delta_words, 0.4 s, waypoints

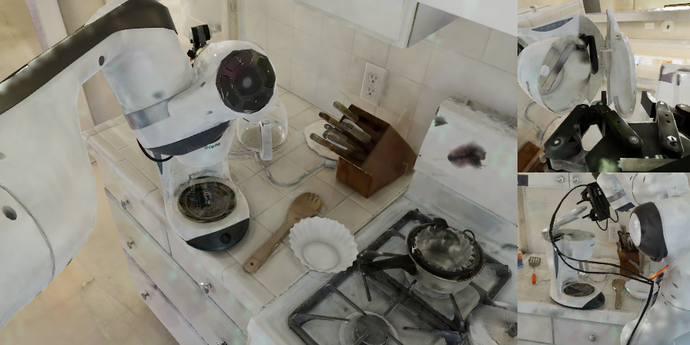R -102 403 710, -26 45 86, -18 -89 41, 55. Camera 816, 0 68 74, 100 0 0

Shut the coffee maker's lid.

R right 12 down 62 near 34 tipaway 3 cw 2 tipleft 3 close 1
